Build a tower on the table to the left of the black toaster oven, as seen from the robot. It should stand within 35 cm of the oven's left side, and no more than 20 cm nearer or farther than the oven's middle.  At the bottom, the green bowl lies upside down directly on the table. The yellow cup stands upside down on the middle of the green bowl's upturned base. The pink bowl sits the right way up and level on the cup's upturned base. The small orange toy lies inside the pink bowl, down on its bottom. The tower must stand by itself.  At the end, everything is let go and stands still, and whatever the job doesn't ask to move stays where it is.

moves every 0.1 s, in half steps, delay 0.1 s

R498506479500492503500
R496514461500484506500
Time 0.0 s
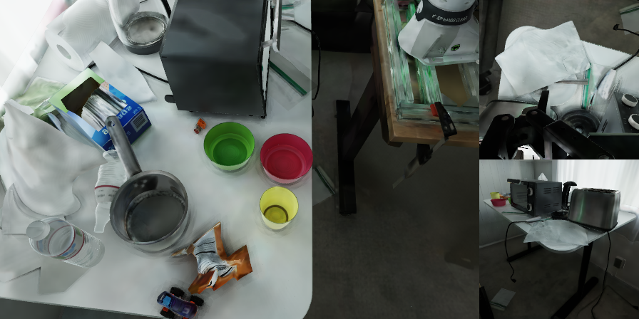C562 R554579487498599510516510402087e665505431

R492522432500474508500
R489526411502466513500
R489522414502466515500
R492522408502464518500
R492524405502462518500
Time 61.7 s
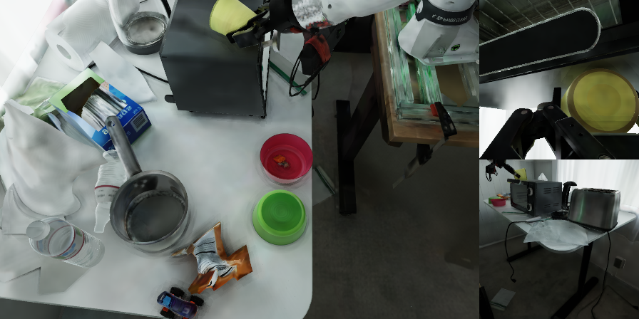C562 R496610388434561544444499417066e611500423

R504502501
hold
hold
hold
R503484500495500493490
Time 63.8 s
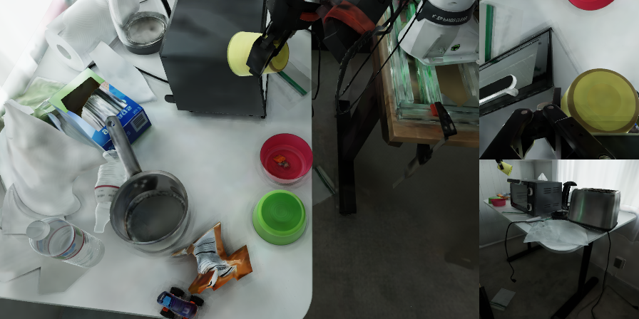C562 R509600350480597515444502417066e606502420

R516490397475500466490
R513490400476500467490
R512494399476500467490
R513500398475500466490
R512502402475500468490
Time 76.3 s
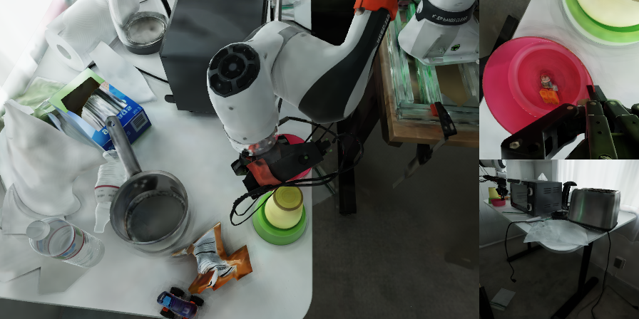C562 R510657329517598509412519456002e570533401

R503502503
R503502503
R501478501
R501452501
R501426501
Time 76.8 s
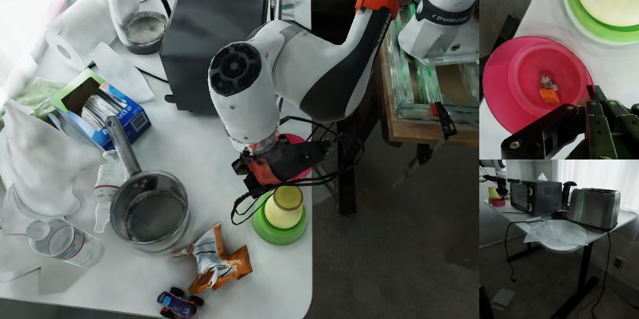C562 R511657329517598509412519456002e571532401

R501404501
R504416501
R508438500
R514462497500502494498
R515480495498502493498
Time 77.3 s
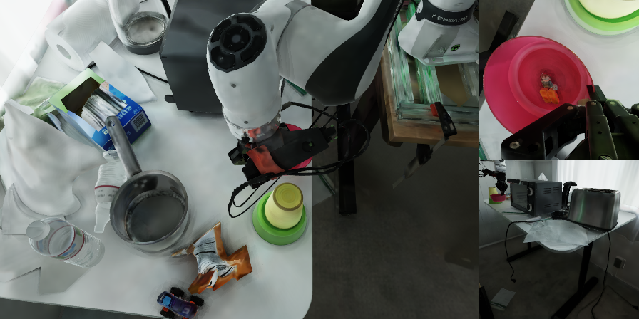C562 R509647330514599510412517456002e574528402

R515484495498502493498
R511484494498502493498
R507484495497500494498
R500488497
R496492499
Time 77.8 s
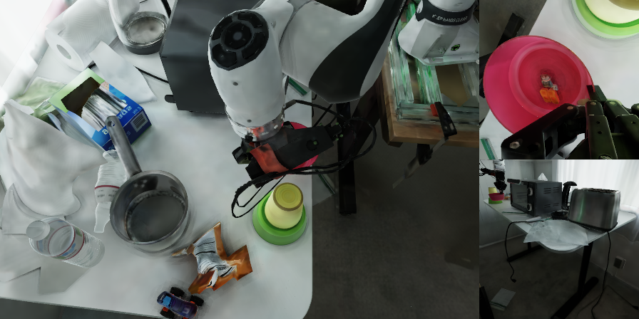C562 R511645330517598510412519457002e574527403

R496498499
R496502499
R497502497
R498502496
R498502496
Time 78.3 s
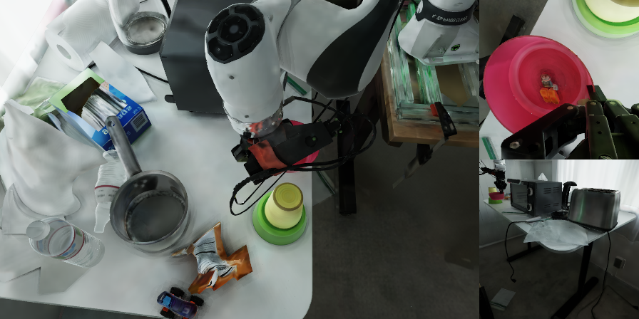C562 R511644330517598509412519456002e574526403

R498502496
R497502497
R497504497
R497504497
R497504497
R497504497
R499504499
R499504499
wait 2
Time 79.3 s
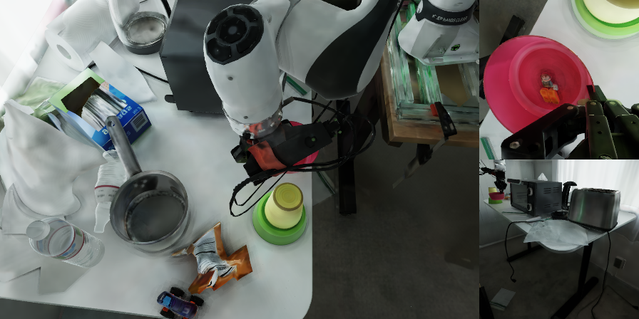C562 R511645330517598509412520456002e574527403

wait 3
R501478499
R500456497
R500424492500512500498
R500396489500524500498
R498372482501538501498
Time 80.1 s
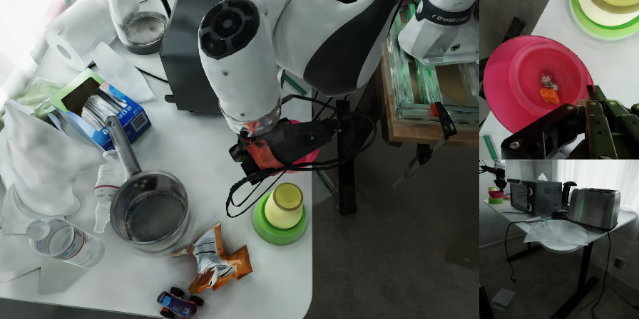C562 R510638328519598508411520459002e575526403

R498360473503548503498
R492386452503548503498
R487416434503548503498
R485452431501542501498
R480480427503538500498
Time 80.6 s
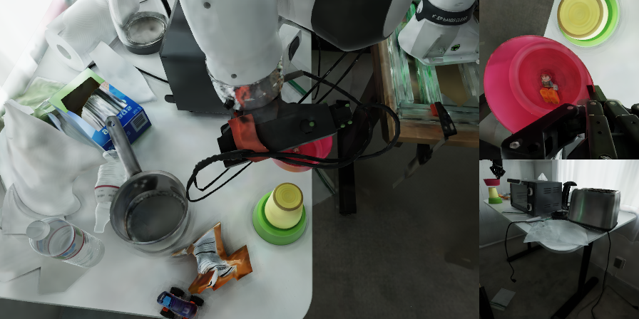C562 R509617319519598503403519483002e577525402

R475498430503536500498
R472506433503532500498
R474506449503526500498
R476510456501522501498
R476512464501520501498
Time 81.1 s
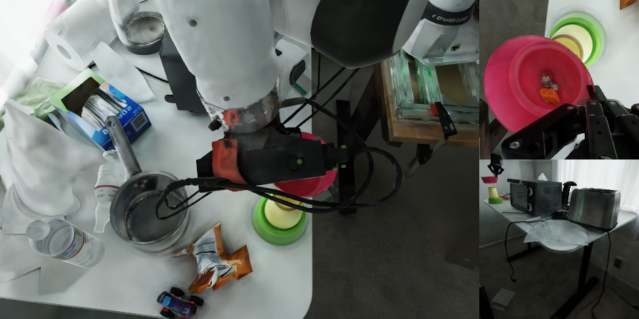C562 R507616308520598500402520497002e575531396

R479512470501520501498
R482510478501516501498
R485512486501512501498
R488516492501510501498
R490518496501508501498
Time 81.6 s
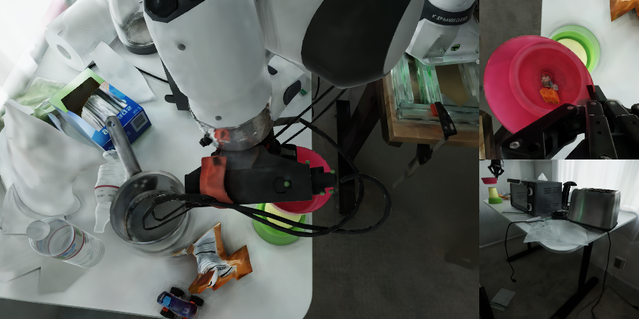C562 R506619304520598499402520503002e573536392

R490520496501508501498
R490520496501508501498
R489514498500508503498
R489508498500508503498
R487504496499508504498
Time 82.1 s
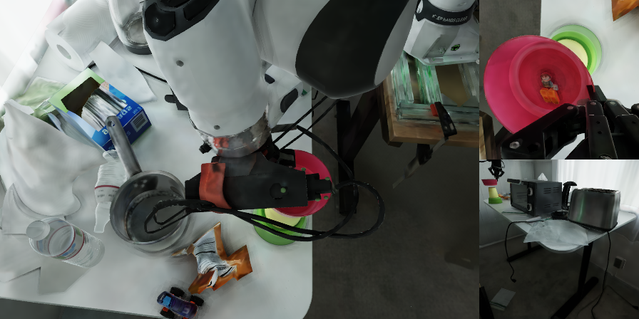C562 R506621304522598500402522503002e572537392

R488502495499508504498
R488502495500508506498
R488502495500508506498
R490502496500506503498
R494502497
R496500499
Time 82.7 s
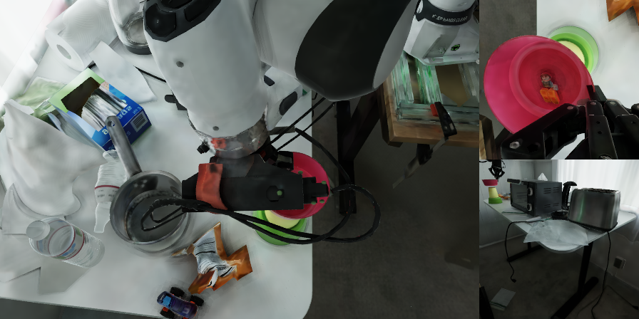C562 R505621304520598499402520506002e572538392

hold
hold
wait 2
R501510501
R503520503
R504522504
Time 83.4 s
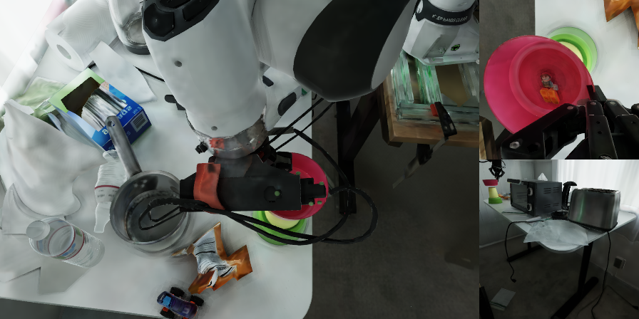C562 R504622304520598499402520507002e572538391

R506522505
R505516507
R506510508
R507504510501498501524
R507504510501498501524
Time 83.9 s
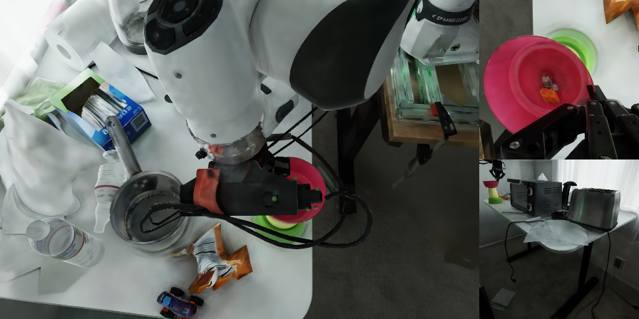C562 R504624303520598499402520507003e572539391

R507504510501498501522
R507504510501498501514
R506502511501498501505
R506498511
R503494511
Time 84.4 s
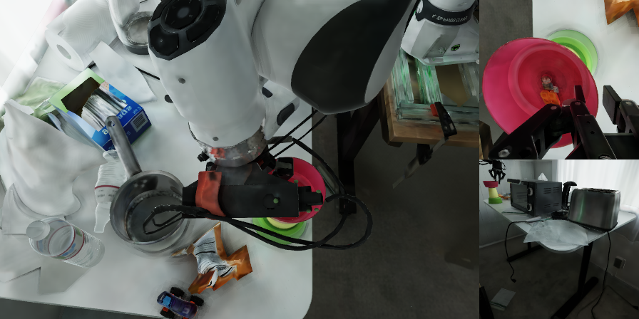C562 R505626303520598499402520507025e572539391

R502490510
R500492508
R500496506
hold
hold
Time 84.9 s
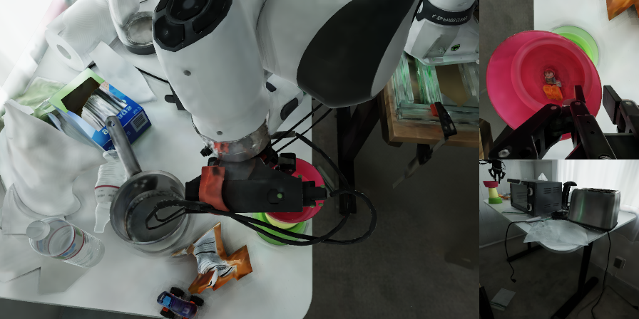C562 R505624305519598499402519507025e573537392

R497486500
R499468501
R498448509
R501432517
R505418527
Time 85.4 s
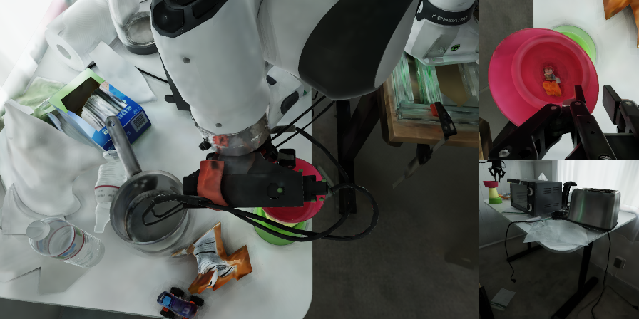C562 R504620305518598499402518506026e574534393

R508408532
R511404535
R515404533500500494500
R518432522498500493500
R517460511498500493500
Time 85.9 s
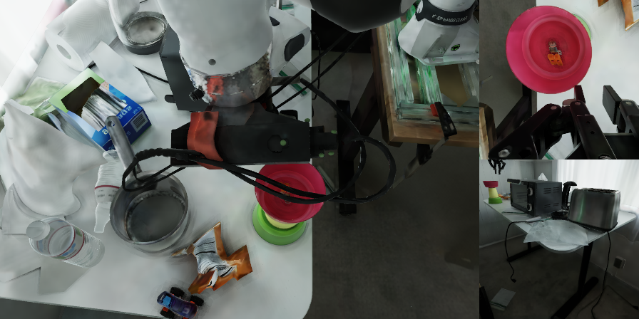C562 R503603312516599499402516507026e576529397

R517486502500498492500
R518500498500498492500
R517502496500498492500
R514500494498500493500
R511498494498500493500
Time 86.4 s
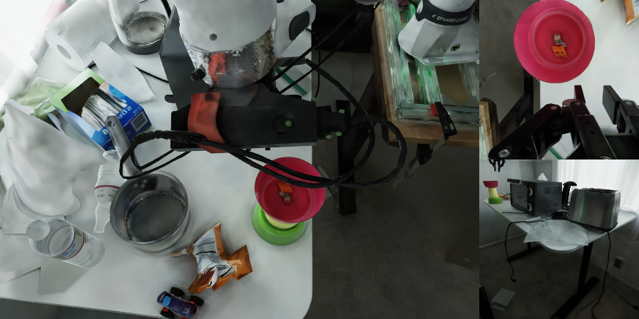C562 R505602313518598500402518506026e577527398

R505498494
R501500496
R497500494
R494500495
R494500495
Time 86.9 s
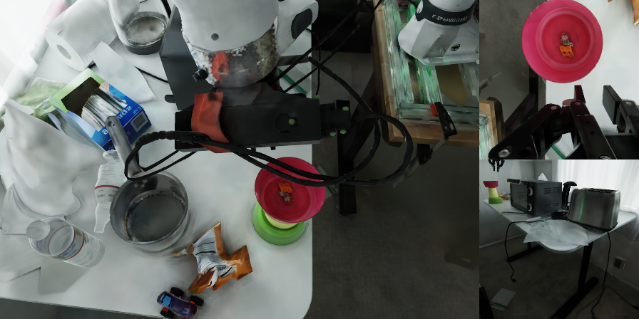C562 R506602313520598500402520506026e577527398

R494500495
R494500495
R496500496
hold
hold
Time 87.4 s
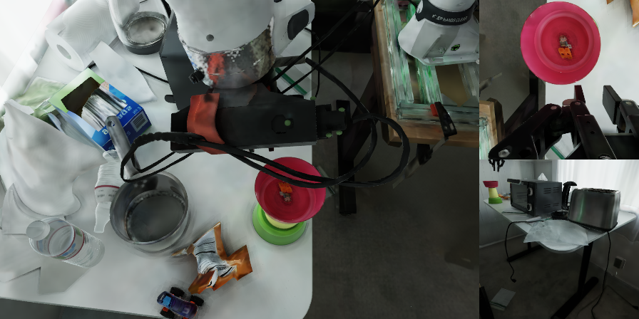C562 R505602312520598499402520506026e576528398

hold
hold
hold
hold
hold
